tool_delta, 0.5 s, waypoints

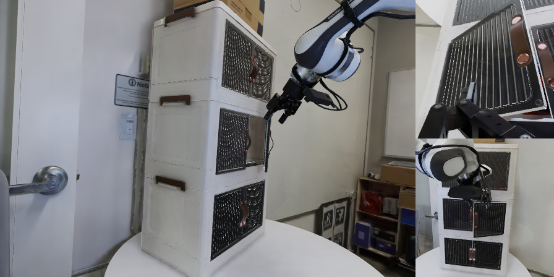R 235 -56 843, -36 80 47, -78 1 -62, 88. Camera 440, 0 2 100, 100 -6 0

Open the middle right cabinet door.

R510462499499502501501
